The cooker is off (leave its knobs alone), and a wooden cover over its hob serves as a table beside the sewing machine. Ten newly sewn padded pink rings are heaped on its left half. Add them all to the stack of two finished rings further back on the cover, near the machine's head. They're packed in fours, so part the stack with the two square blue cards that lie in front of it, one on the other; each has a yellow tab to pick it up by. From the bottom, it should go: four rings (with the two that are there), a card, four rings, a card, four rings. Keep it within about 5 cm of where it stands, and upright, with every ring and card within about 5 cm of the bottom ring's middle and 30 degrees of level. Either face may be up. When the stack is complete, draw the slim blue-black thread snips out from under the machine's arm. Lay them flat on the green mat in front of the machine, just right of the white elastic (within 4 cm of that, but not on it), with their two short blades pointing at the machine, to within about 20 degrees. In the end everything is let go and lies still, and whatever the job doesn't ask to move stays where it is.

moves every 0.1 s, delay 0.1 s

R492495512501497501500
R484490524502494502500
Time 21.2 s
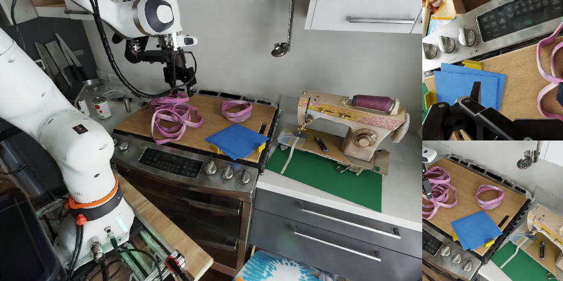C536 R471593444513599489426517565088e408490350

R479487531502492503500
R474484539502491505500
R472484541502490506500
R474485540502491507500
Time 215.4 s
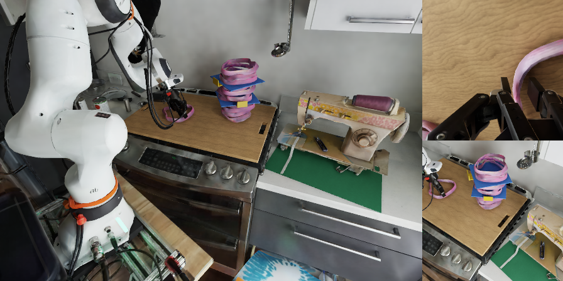C536 R462646497536593499430528565029e422511406

R506508506
R505505506502501499493
R505505506502501499493
R505505506501501499493
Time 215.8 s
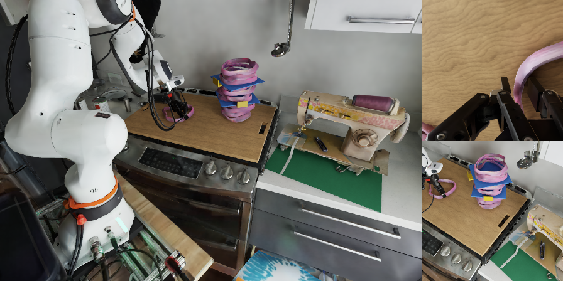C536 R462647497536593499429528565022e423511407

R504505504
R504505504501501499479
R504505504501501499479
R504505504501501499481
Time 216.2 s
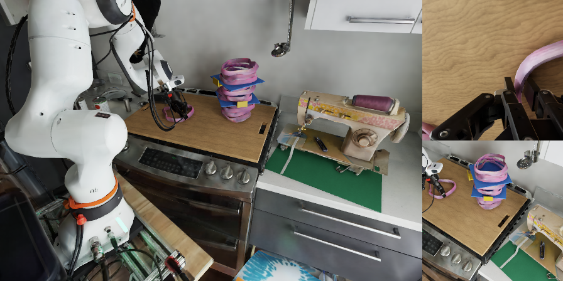C536 R462647498536593500430527566007e423511407

R503504504500501499493
R502503504500501499495
R502503504500501499495
R501493504500500499495
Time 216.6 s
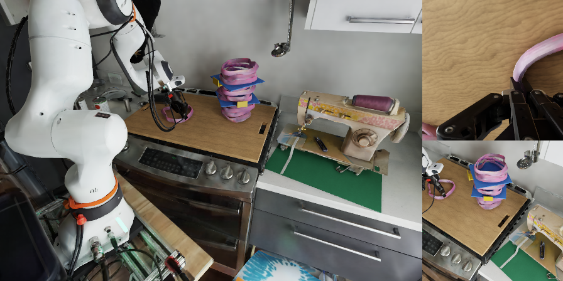C536 R463647498536593500430527566006e423512407

R500483503
R502467502500501499495
R504452499
R502456496
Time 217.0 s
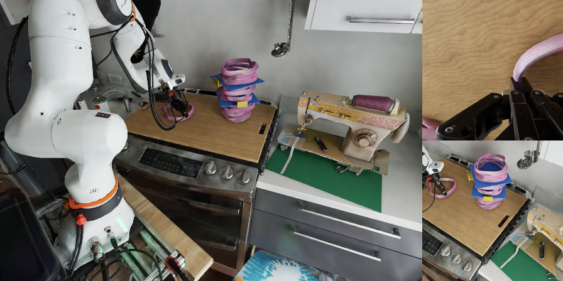C536 R464643501538593501431528567006e423511407

R498464492
R495476489
R493484488498499502495
R493488487497499502495
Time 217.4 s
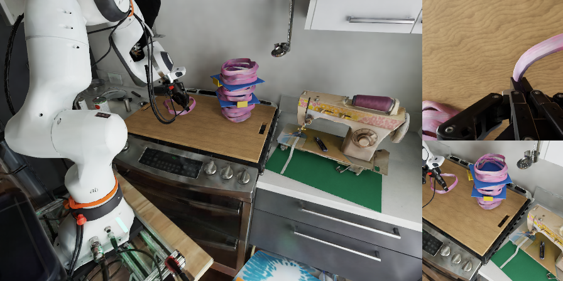C536 R466637502539592501433528568006e422509405

R493489488498498502495
R493491490499499503495
R493494492
R495498495
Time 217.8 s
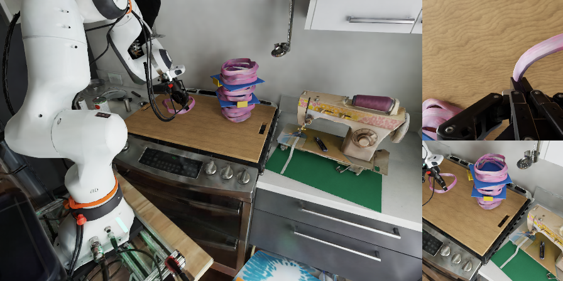C536 R465634499539592500431529567006e422507403

R496501498
R498503501
R500503502
R501503503
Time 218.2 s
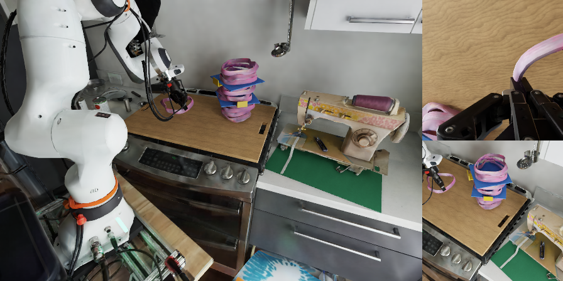C536 R463634498537593500431528567006e422506401

R502502503
R502502503
R502502503
R502502503
R502502503
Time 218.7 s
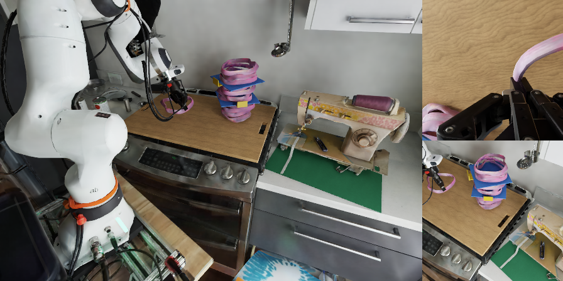C536 R464634498537593500431527567006e422506401

R501502504
R501502504
R501502504
R501502504
R501502504
R505480504
R509457504500501499495
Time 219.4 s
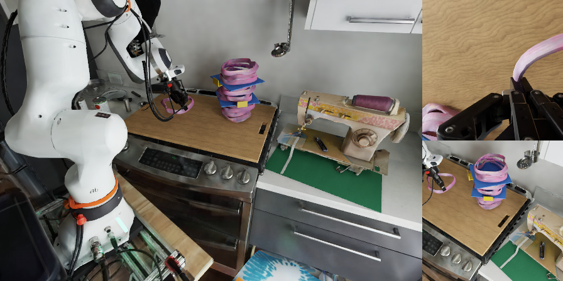C536 R464634499537593500431527567006e422506401

R512437502500503499495
R512422497500504499495
R513416493500504499495
R513416490500504499495
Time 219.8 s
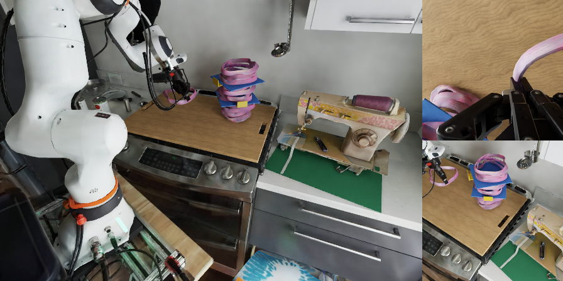C536 R469616502538593500433528569006e423503397

R518420488500504499495
R522424489500505500495
R529429489500505500495
R535432489500506499495
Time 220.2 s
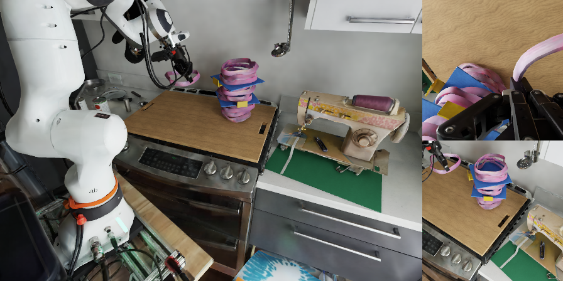C536 R475594502538592499436527572006e424499390

R544440489500507499495
R550446488500508499495
R551458488500509499495
R549469489500508498495
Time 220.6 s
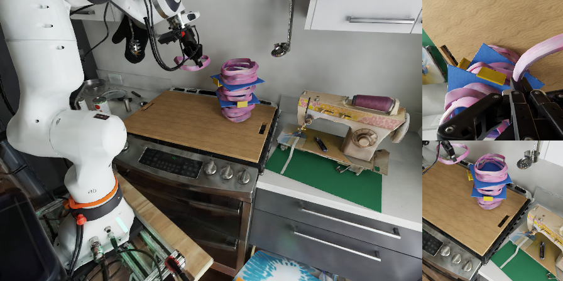C536 R489577500539592497441527576006e426499388

R546478492500508498495
R546486494499508498495
R547491496499508499495
R549492496499508499495
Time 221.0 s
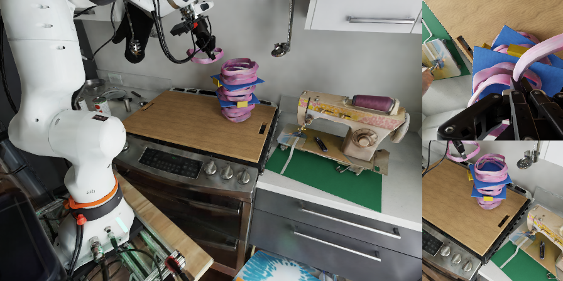C536 R503571497540592496447527580006e429500390

R551494496499508498495
R551495495499508498495
R547496495499508498495
R535497497499506498495
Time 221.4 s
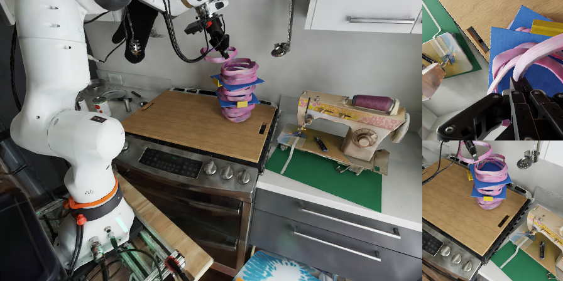C536 R518571496541591494453527584006e433503394

R529496497499506499495
R524496497500505499495
R523495497500505499495
R522495496499504499495
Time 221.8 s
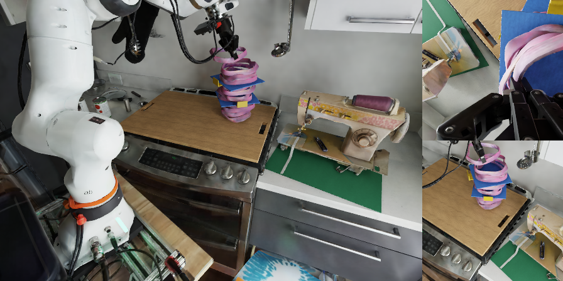C536 R527571496541591492457527586006e436507398

R519495496499504499495
R515496496499504499495
R513496497499503499495
R512495496499503499495
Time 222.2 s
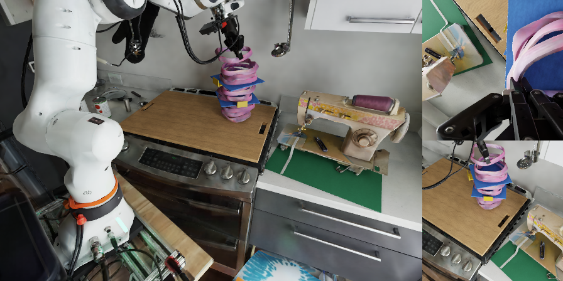C536 R531571496541591492458527587006e438508399

R512495496499503499495
R512495496499503499495
R509495496499503499495
R506495496
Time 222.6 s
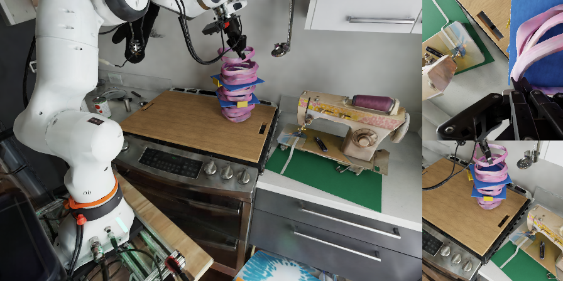C536 R534571496542591492459527587006e439509400

R504495496
R502495496
R502495496
R502495496
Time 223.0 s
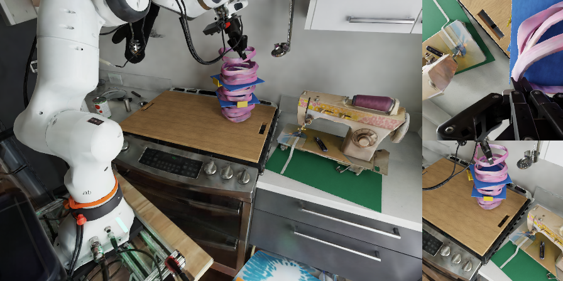C536 R534571496542591491460527587006e439510401

R502496497
R501497499
hold
hold
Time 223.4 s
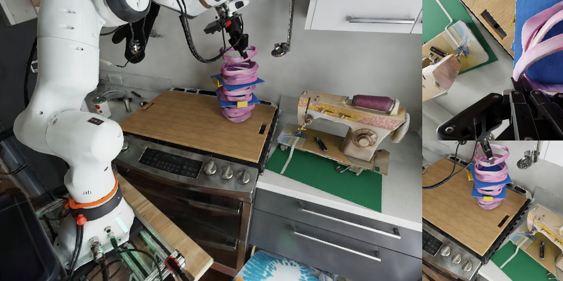C536 R535570495542590490461528588006e439510401

hold
hold
hold
hold
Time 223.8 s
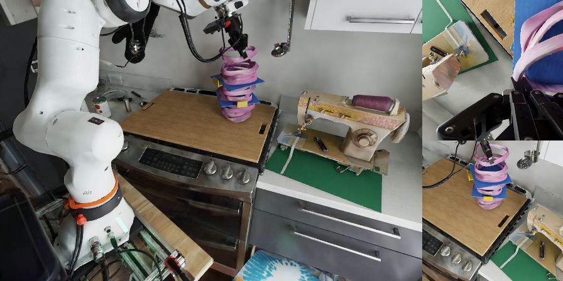C536 R535570495542590490461528588006e439510402

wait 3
R497508501500506501495
R494515502500513501495
R494520503500513501495
R496521505500511500495
R500518504500506499495
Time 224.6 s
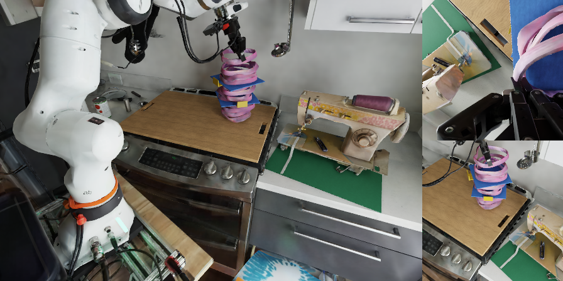C536 R532575495539591485470528591006e440512403

R501513502500504499495
R502506500
R501501500
hold
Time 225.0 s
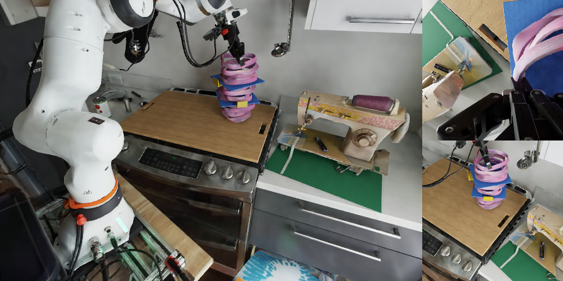C536 R533578495539591484472529592006e440514405

hold
hold
hold
hold
hold
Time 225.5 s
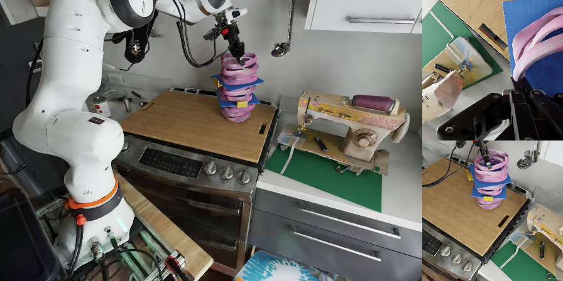C536 R532578495539591484473528592006e440514405

hold
hold
R501500500500500500523
R501501499500500500523
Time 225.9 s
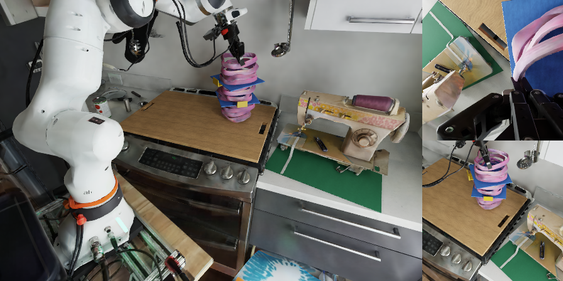C536 R533578495539591484473528592006e440514405

R500501499500500500523
R500501499500500500510
R495489501
R490478503
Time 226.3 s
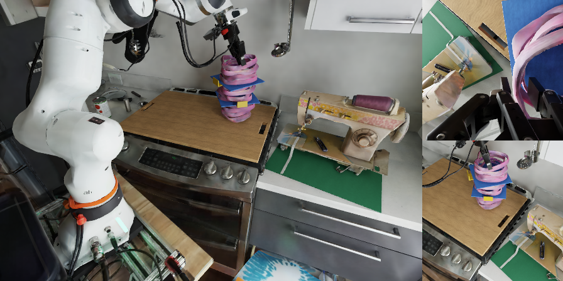C536 R533578495539591484473528592028e440513405

R485464506502496499500
R480454506504492498500
R484463486505490498500
R491476466505488498500
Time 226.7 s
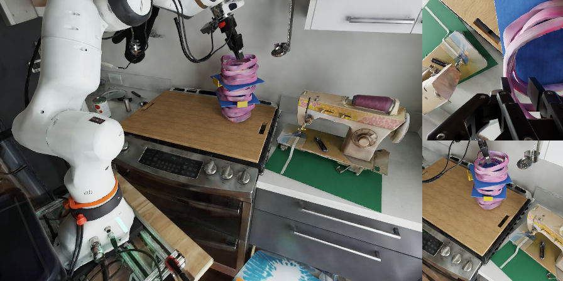C536 R529568500541591491471523593028e438510402

R498490447504486498500
R498500447502488498500
R495505444502488498500
R493508445502488498500
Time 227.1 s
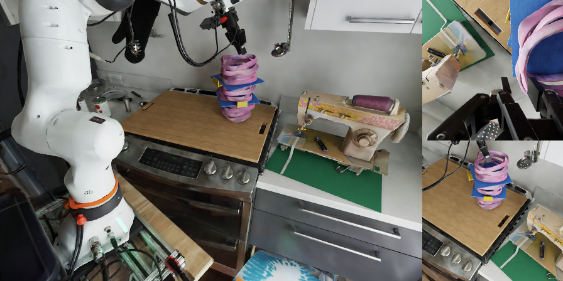C536 R532565489544590500464518592028e435501390

R495509444502487497500
R494507452501489498500
R495505451501488498500
R495504450502488497500
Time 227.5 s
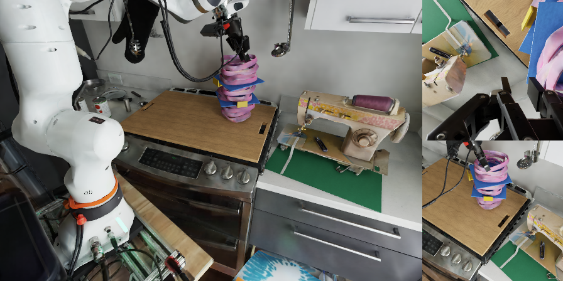C536 R533568477544589507458514590028e432495377

R498504447502487496500
R496503454501489496500
R495504453502488497522
R496504454502488496522
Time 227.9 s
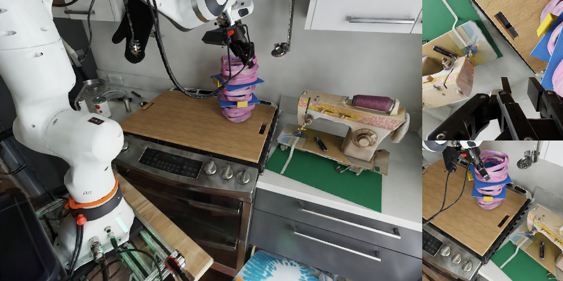C536 R535570464545588513452512587029e430492366

R499506450503487496521
R497504457502489496508
R500507458502488496500
R503509460502487496500
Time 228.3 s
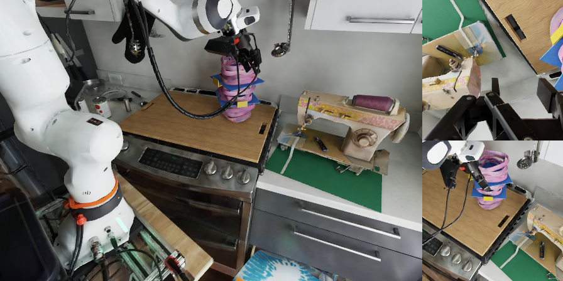C536 R538573452546586521446509584050e429491357

R507512459503486495500
R504510467503489496500
R507514472503489497500
R510516477504488498500
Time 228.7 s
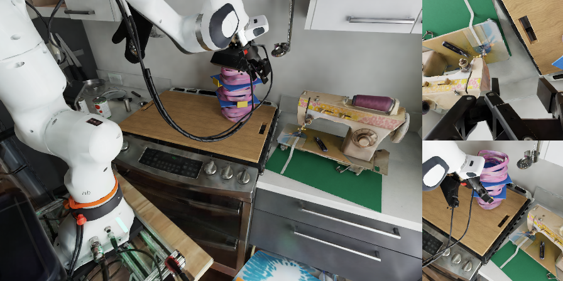C536 R545579441547583528439508579050e430491351

R516520478505487498500
R513517484503489498500
R518521491502490497500
R521523499502490497500
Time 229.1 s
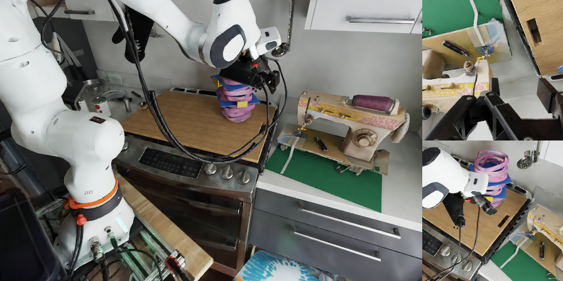C536 R549583434545582536434503575050e432491351

R519519503500492496500
R521519502498493496500
R521511504498494495500
R520506505498494495500e497504551
